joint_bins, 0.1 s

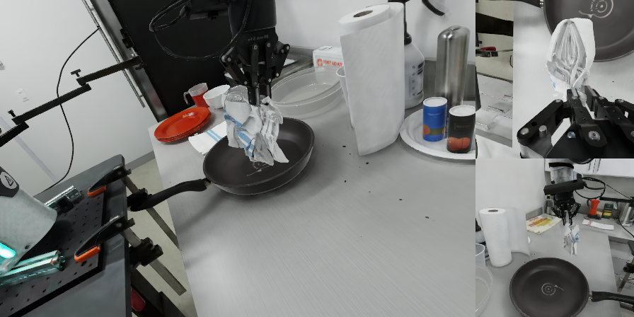R joints -24 23 14 -118 -13 126 81, 516 -103 249, -24 -2 -97, 96 13 -24, 14. Camera 347 -533 429, 17 84 -52, 86 -38 -34

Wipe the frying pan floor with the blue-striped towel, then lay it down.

126 129 126 128 127 130 124 1
